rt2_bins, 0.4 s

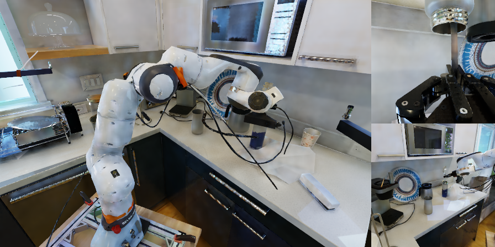R 655 -482 271, 91 -14 -38, 16 99 1, 10. Camera -317 -402 626, 82 32 -47, 36 -93 0

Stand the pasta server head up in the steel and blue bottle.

0 132 127 119 130 135 128 254
